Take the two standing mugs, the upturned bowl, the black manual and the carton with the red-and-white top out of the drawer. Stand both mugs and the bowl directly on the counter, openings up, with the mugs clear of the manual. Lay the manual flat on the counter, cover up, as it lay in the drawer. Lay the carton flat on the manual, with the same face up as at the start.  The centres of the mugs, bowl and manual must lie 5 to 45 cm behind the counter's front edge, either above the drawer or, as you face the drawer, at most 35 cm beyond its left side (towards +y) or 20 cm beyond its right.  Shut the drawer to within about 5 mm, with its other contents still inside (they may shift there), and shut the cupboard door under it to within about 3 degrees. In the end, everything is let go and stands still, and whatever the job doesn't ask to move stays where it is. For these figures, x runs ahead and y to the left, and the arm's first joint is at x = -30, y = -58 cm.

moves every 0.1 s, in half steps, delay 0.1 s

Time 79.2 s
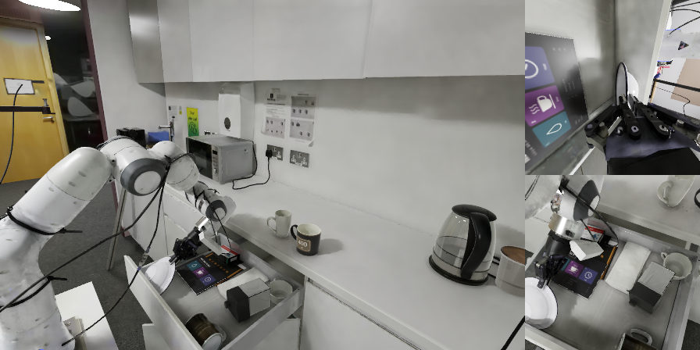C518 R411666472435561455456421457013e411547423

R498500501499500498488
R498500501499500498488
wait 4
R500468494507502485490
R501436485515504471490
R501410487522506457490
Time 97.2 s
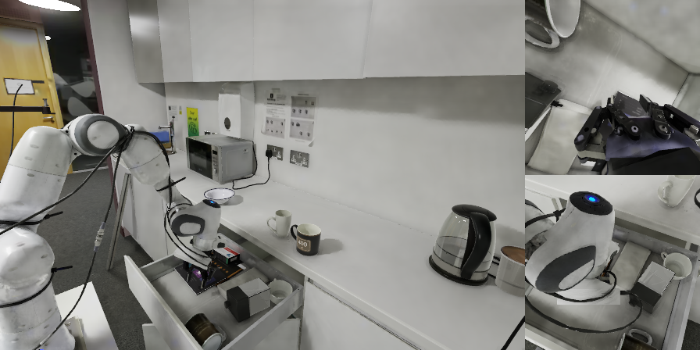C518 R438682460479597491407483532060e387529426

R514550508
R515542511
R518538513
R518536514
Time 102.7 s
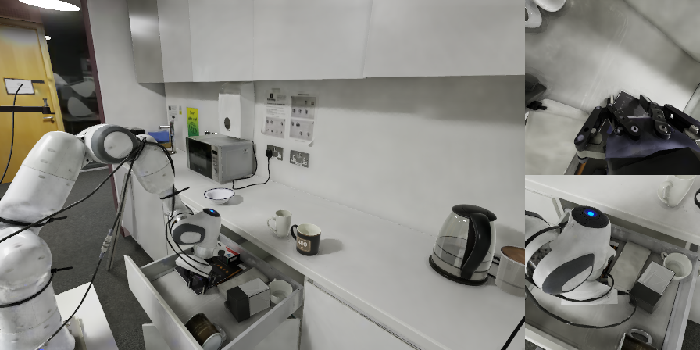C518 R437691464480598492406483530060e392535430

R483492513
R480492516
R477490519
R477488519
R475488520
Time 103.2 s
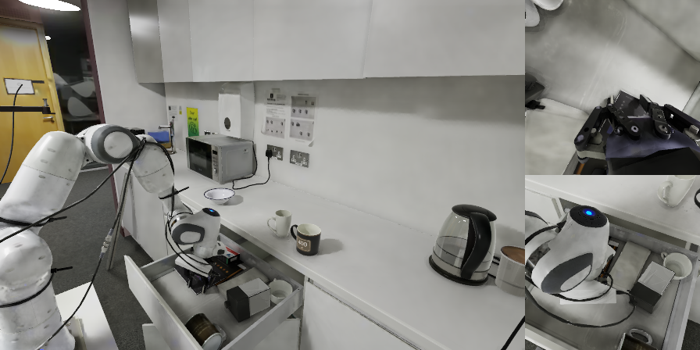C518 R437691465480598492406483530060e391535430

R479488517
R482488513
R483488513
R485488510
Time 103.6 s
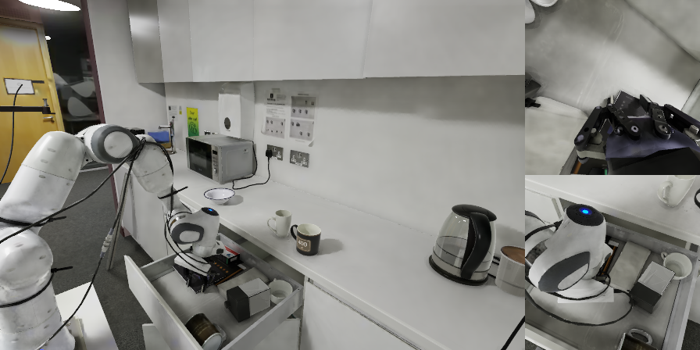C518 R436691466480598492406483531060e391535431

R486488509
R486488509
R486488509
R486488509
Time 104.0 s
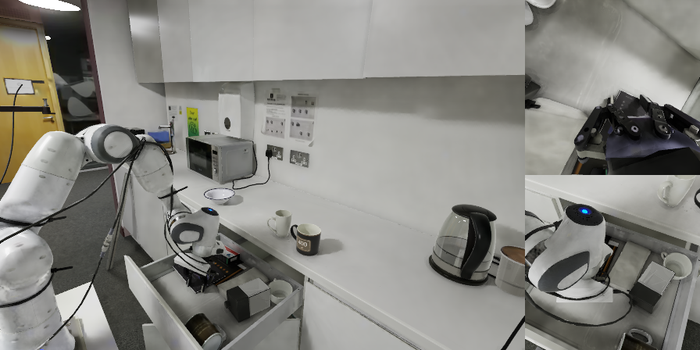C518 R436691466480598492407483532060e391535431

R486488509
R486488509
R486488508
R486488508
R486488508
R485484510494498500500
R482482513490498502500
R480476516488498502500
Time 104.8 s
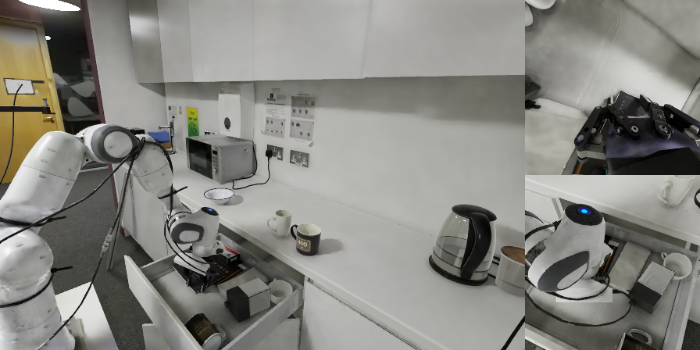C518 R436691466481598491407485533060e390535431

R479470517487498505500
R478458515495496515500
R475448514504494522500
R473442512514494525500
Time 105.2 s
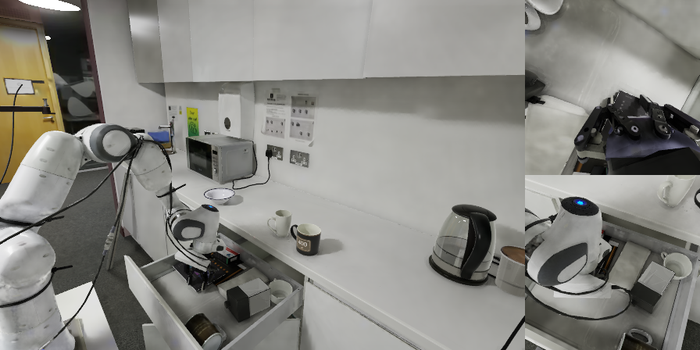C518 R436689467480597488407485534060e389534431

R473438512523492528500
R473440512531492527500
R473444512536494523500
R470446511540494521500
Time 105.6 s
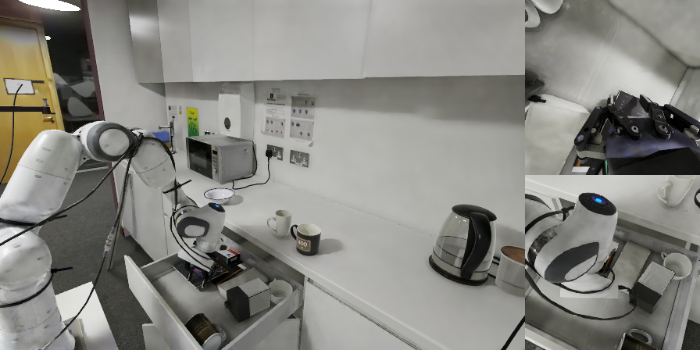C518 R436684467471596497409473530060e392532426

R470448511539494519500
R470448511541494517500
R470448511541494517500
R468450512541496512500
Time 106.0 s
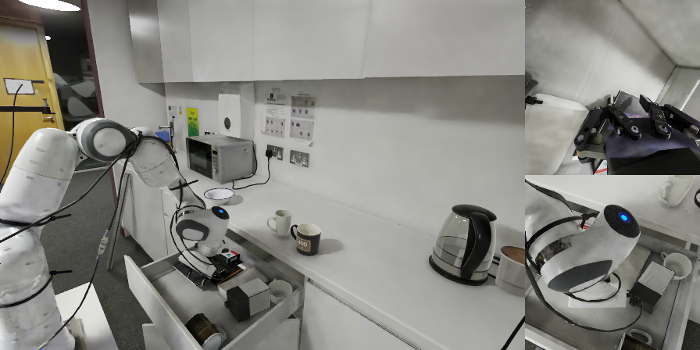C518 R436681467465593514411463525060e395529420

R469450514540500509500
R467450515541502506500
R467452515539504502500
R465454515539504500500
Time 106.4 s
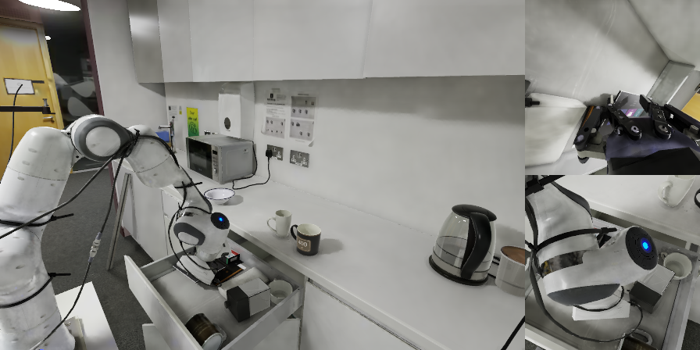C518 R436677468464588531413456522060e396527414

R465456515538504499500
R465458515537506497500
R465460515537508497500
R463462516534510494500
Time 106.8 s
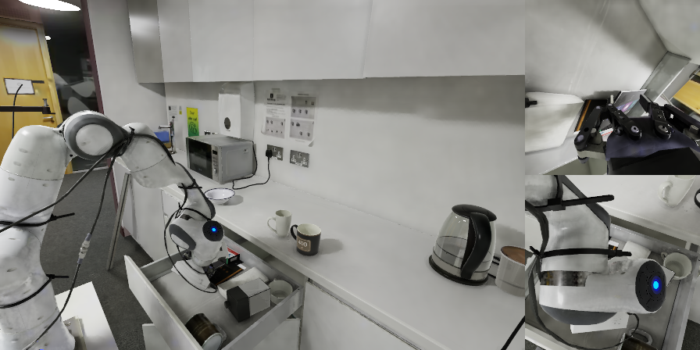C518 R436673468469582548414454521060e396524409

R462462519531512492500
R462462519529514491500
R460462519527516492500
R461464521523518493500
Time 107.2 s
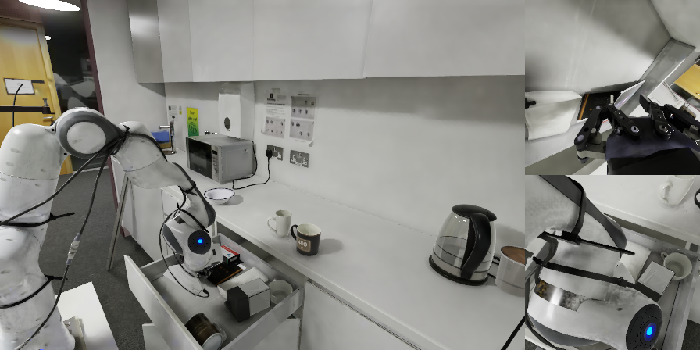C518 R435670470478575562414455525060e394522406

R461466521520520497500
R461468521519520499500
R461470521517522500500
R461470521516522503500
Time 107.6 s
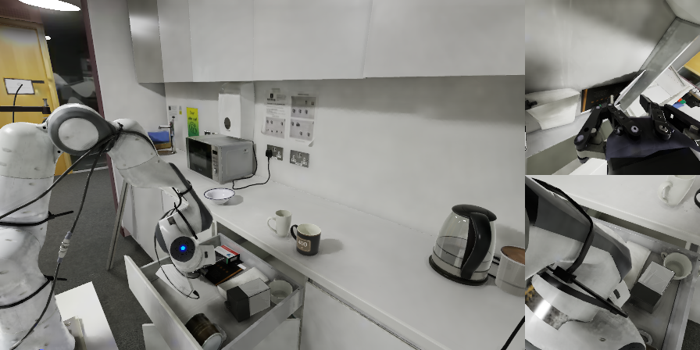C518 R435667472490570571419453535060e392520405

R459470522515520507500
R459470522513518512500
R458472520513516517500
R457472523513516523500
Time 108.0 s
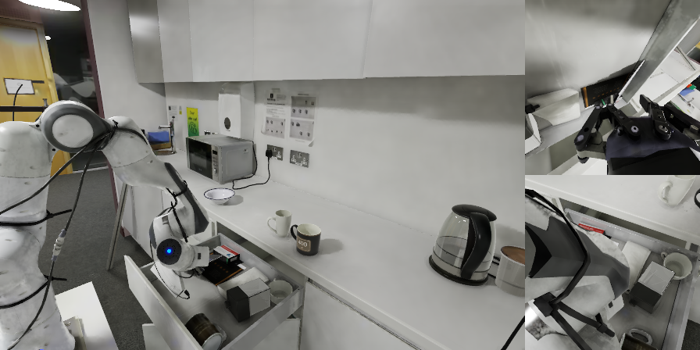C518 R435664474499567575426449544060e389519404

R457472523514518527500
R463476516512516536487
R486478497507518542487
R508478482507516542464
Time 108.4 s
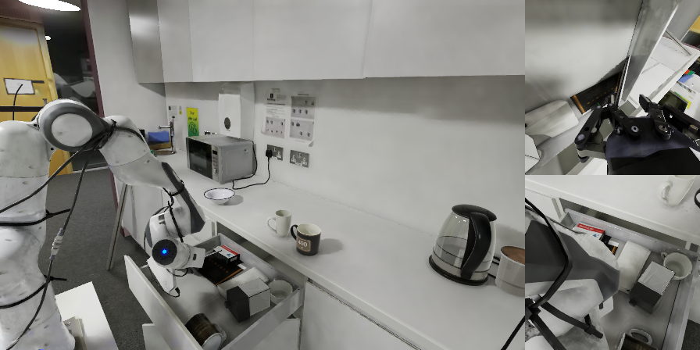C518 R429662478494562578440435547048e389518403

R516480475509512541475
R521482475509508529460
R520488480506504517463
R517494483503500507473
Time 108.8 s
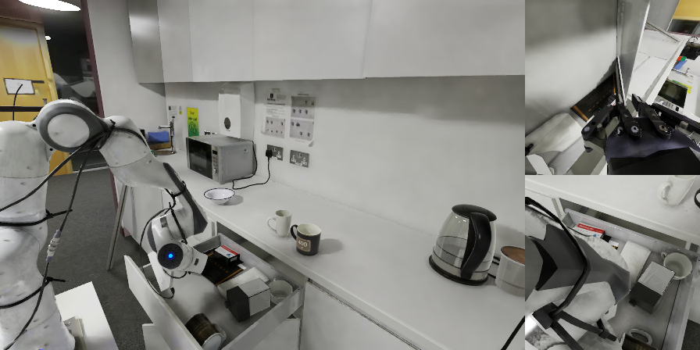C518 R430660477489558581455425548017e390518402

R514496486501498504483
R513496489503498501492
R512496491503498501493
R514496491503500501493
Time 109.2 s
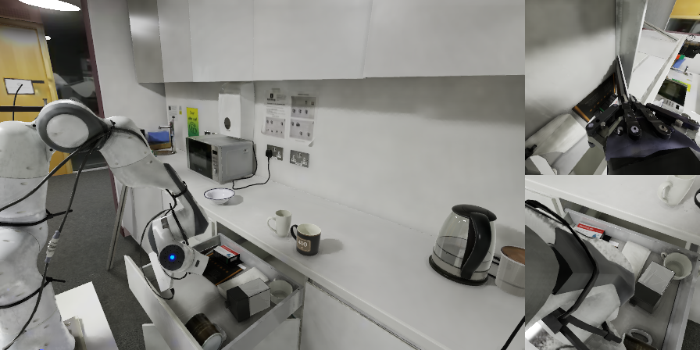C518 R430660476488558581456424548008e390518401

R512496491
R509498495
R504498499
hold
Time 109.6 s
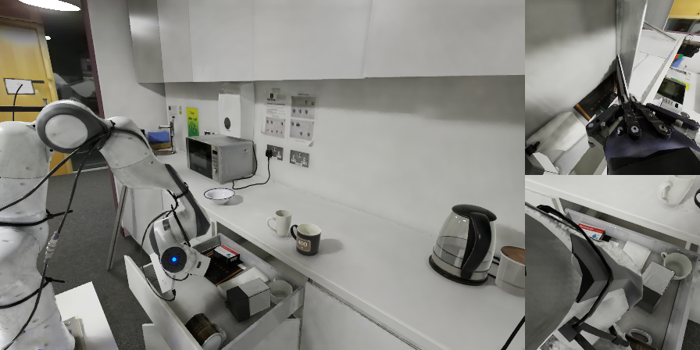C518 R431660475488557581456423547008e391518401

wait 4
R515458494500492500493
R530416489500486500493
R543374488499484498493
R548346491501484497493
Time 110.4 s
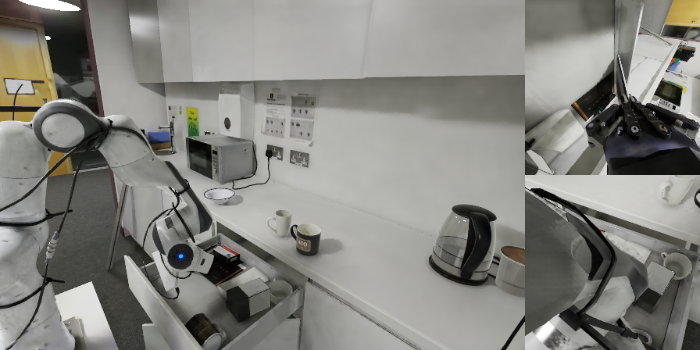C518 R434653475481557580454423544008e387516399

R534332500501486497493
R522332507501486497493
R513336512499486498493
R510338515499486498493
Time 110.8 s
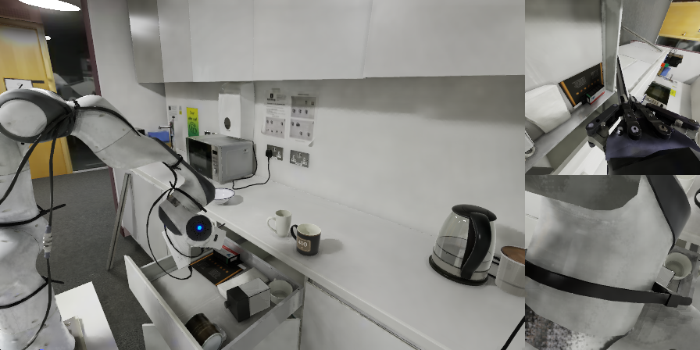C518 R440630476475557578449423540007e377511393

R520346525499490498493
R532352535502492499493
R546388547502498499493
R557422555502504499493
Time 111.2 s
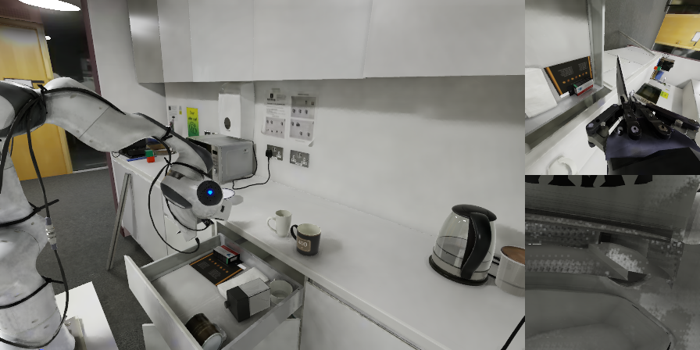C518 R444608481471558577447424537007e370509390

R563450564500506500493
R568476573501508502493
R575492581500512500493
R583504584500514500493
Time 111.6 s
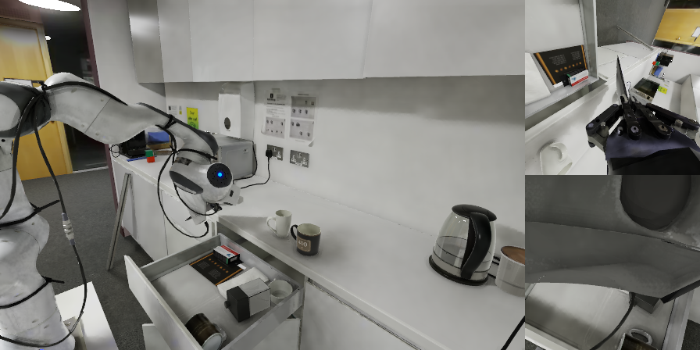C518 R452601488474557578449424539007e373510392

R566508567500512500493
R567504571502514499493
R573502575502516499493
R581498585504518499493
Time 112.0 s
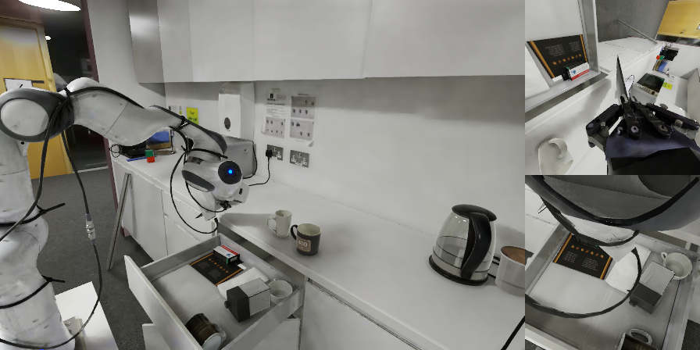C518 R460603496477558578451424542007e380513396

R565496571504516499493
R567496575506516498493
R571496576506516498493
R574496577506518498493
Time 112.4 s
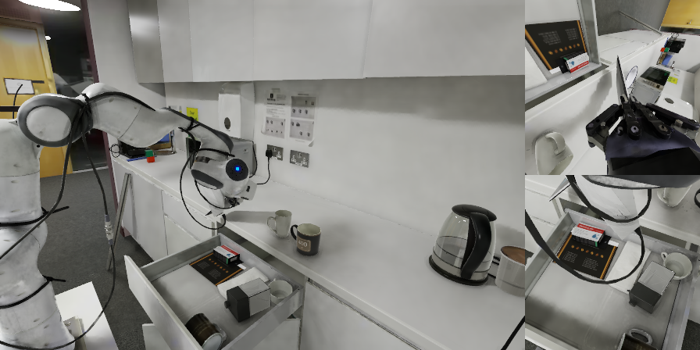C518 R468604504481559579453424545007e386516400

R567496571506516498493
R556508562506514498493
R545516551506512500493
R538520543504512500493
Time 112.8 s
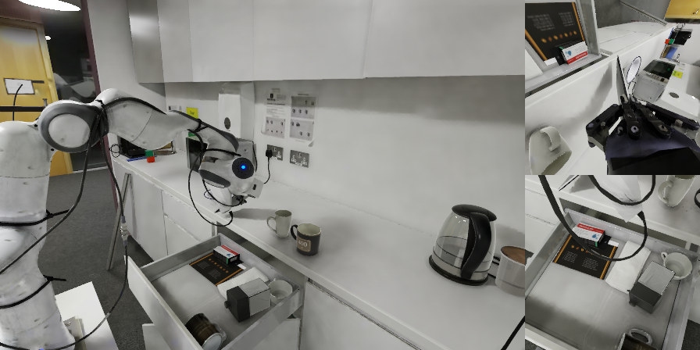C518 R475605510485559579454425547007e391519403

R531518537504510500493
R528512534506510498493
R525506531506510498493
R519506529506508498493
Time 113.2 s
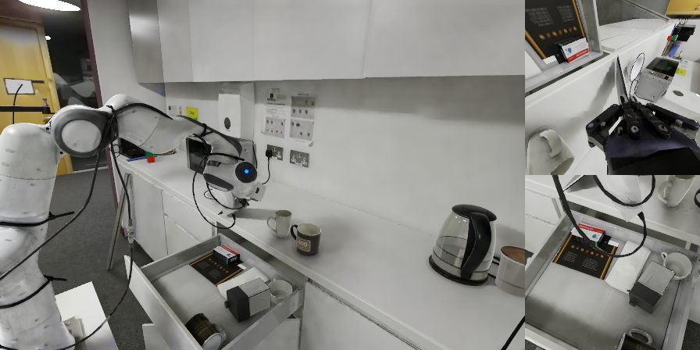C518 R477609512486559580456424548007e394521405

R516508524505508496493
R515510522505506496493
R514508520505506496493
R514502520507506495493
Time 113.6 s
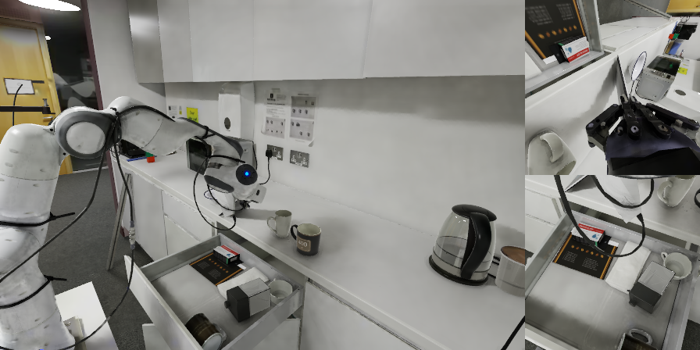C518 R478611513486559579457424549007e395522406

R513500518507506495493
R513500518507506495493
R512498519504504494493
R511498517504504494493
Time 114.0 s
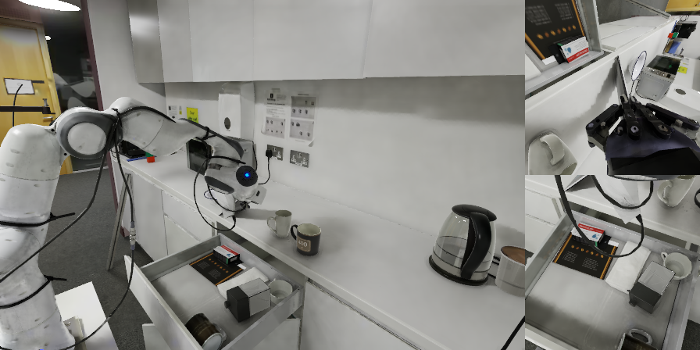C518 R478611513486558580458424549007e395523406

R510498515504504494493
R506498511
R504498505
hold
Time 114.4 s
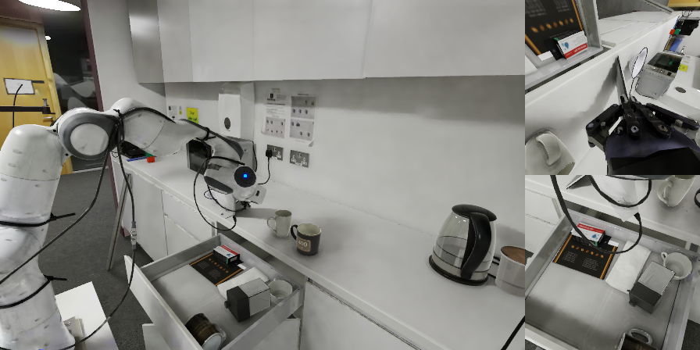C518 R479611515489557581457424548007e395523407

hold
hold
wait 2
R499504496500500500524
R500510494500500500524
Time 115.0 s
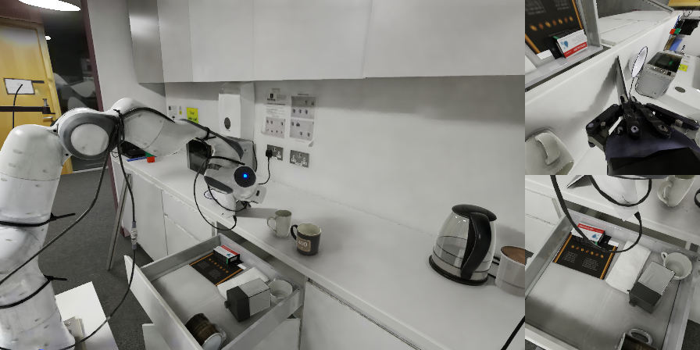C518 R480611515489557581456424548008e396523407

R511536483500500500527
R520560473498498501517
R525582465498498501509
R529592463
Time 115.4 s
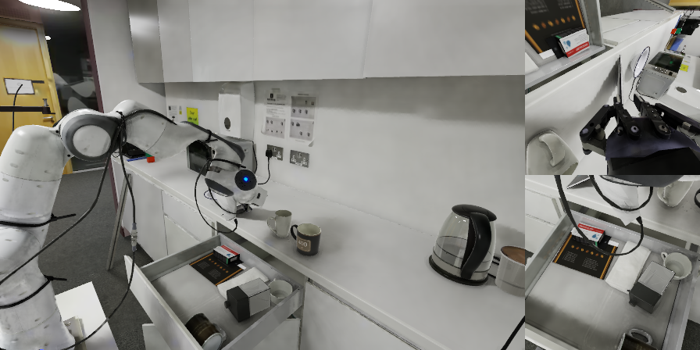C518 R481617513490558581456424548035e398525408

R528592468
R527588475
R524574478
R525560480
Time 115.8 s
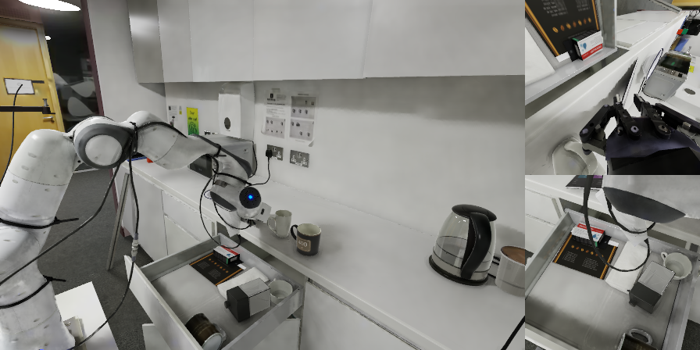C518 R485630509490558581456424549036e404530408

R528540477
R532524471
R529498459
R523478447
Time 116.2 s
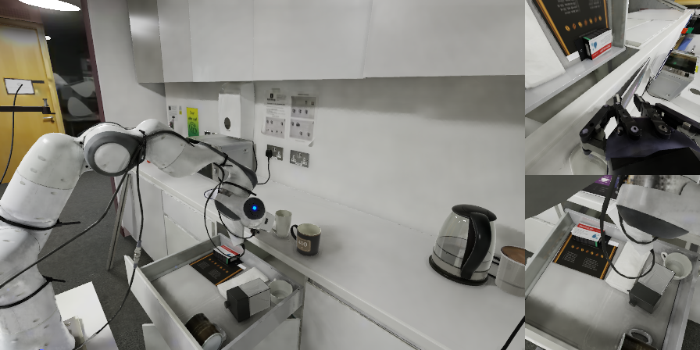C518 R490636505491558581456425549036e407532408

R491446431500492500500
R462422416499488496500
R435434420491476486500
R414458426485468478500
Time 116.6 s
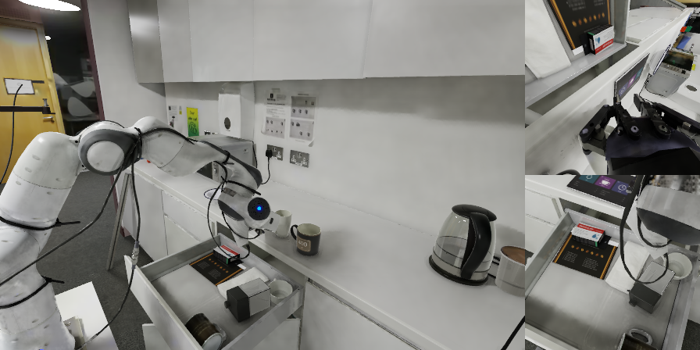C518 R493628498492557581452426547036e405530405

R406492437481462471505
R407516447480458469505
R413530452477458468505
R423534454477460466500
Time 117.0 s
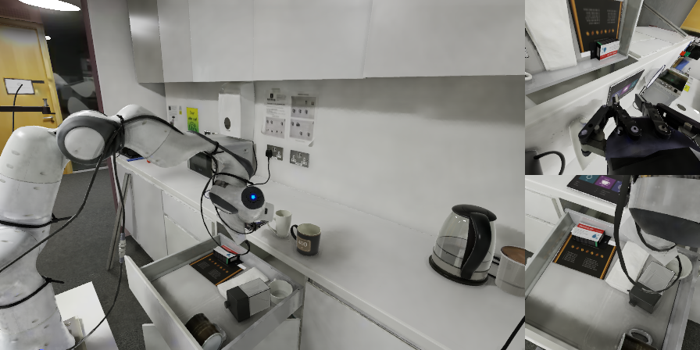C518 R484627492488564576433438541041e399524403

R427534455476462464500
R429530454477462462500
R429528454477462462500
R431526453477462462500
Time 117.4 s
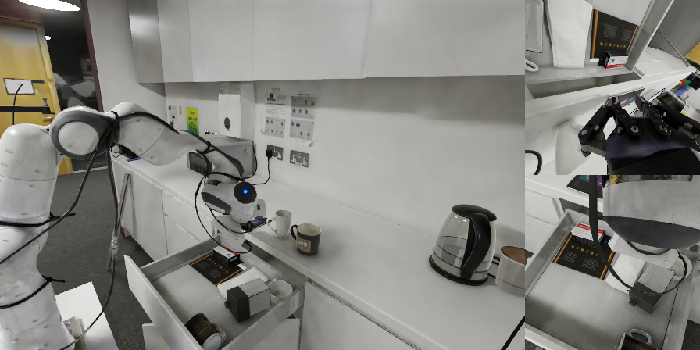C518 R477632490488573567416456532042e395521403

R431526453477462462506
R431526453477460462506
R431526453477460462506
R431524453477460462500
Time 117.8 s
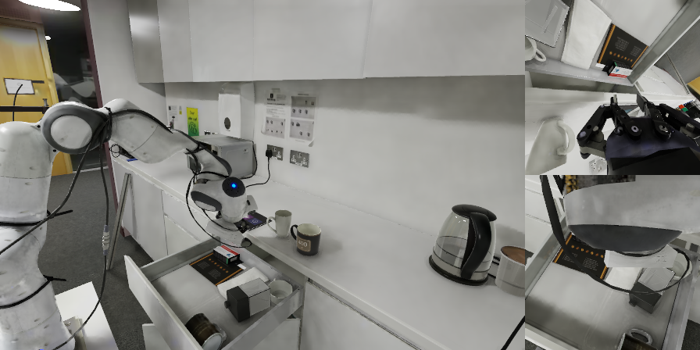C518 R470636487491581559405476519048e390519403

R432526457477462462500
R432528462477462462500
R433532470477460462500
R434534478477460462500
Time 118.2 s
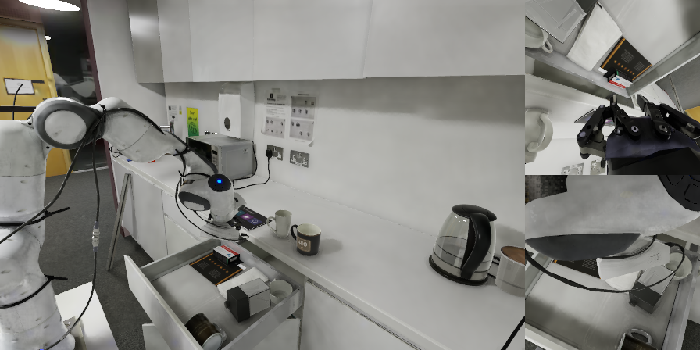C518 R463640485498586550400496503049e386517404

R437540487479460461500
R438542495479460461500
R441548503479460461500
R445552512479460461500
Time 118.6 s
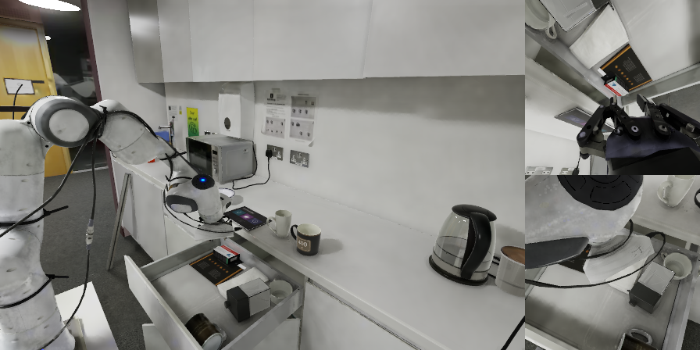C518 R456646487507590543403515484049e383517407

R448560520479460461500
R450566525479460461500
R453568528480460463500
R454568530480460463500
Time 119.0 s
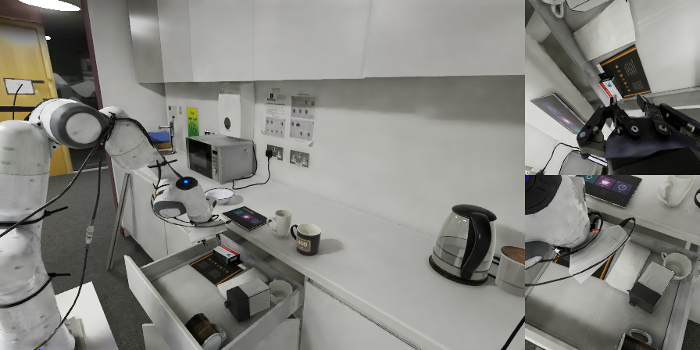C518 R449654492518591537412532465049e383520413

R460568535480460463500
R465566532480462465500
R476550522485472471500
R493544522488480481500
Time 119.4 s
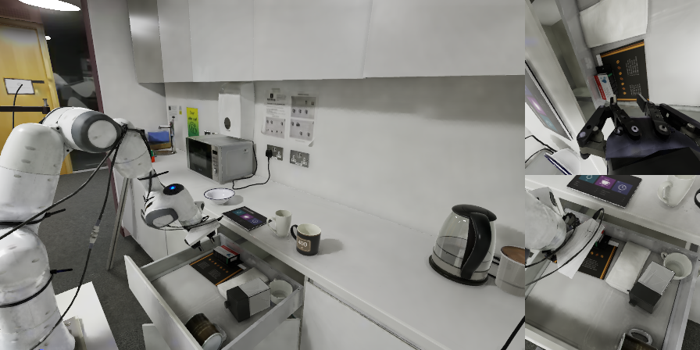C518 R442664499528590533426542447049e382525423

R510536520492486486500
R523532521494488489500
R525530521495490491500
R520528518495490493500
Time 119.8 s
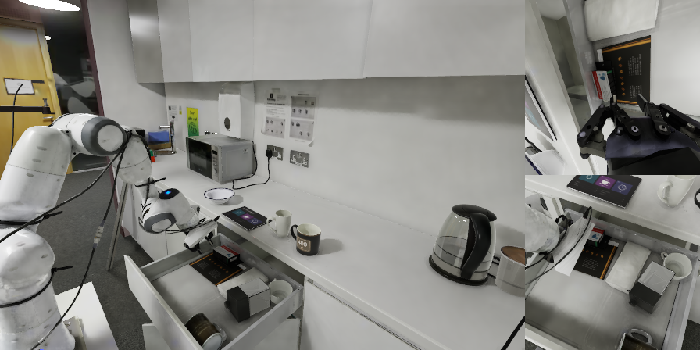C518 R443668501531589532431544443049e382529429

R515524518495492493500
R510522515495492493500
R510520515496492495500
R508518514496492495500
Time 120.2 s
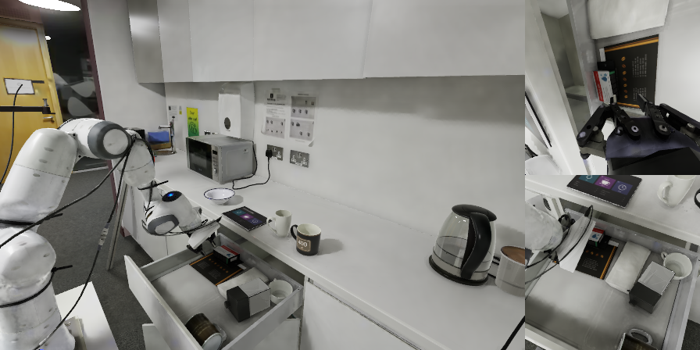C518 R444671504532589532433545441049e383532433

R509516512498492494500
R509512507498494494500
R506510504497494497500
R503506501497494497500
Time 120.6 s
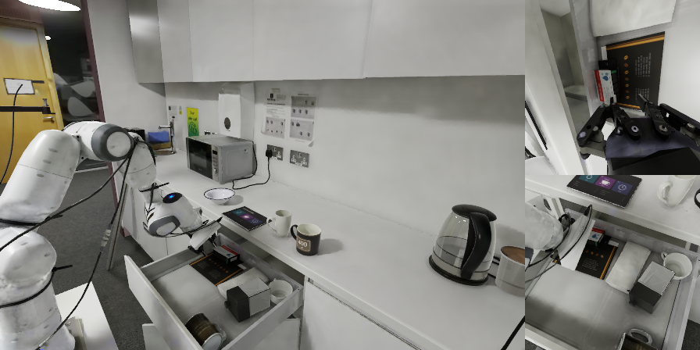C518 R445673505533589532435546440049e383534434

R503504501
hold
hold
hold
